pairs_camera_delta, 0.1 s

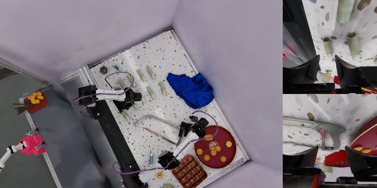R 317 302 1355, -3 23 97, 97 25 -3, 89. L -126 113 1370, -28 36 89, 79 -45 42, 50. Camera 1434, 0 -16 -99

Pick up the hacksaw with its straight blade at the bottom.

R: position x=-3 y=+9 z=+28 rotation rx=-3.8 ry=-1.4 rz=+0.7 | L: position x=+0 y=+0 z=+0 rotation rx=+0.0 ry=+0.1 rz=+0.0 grip=-1
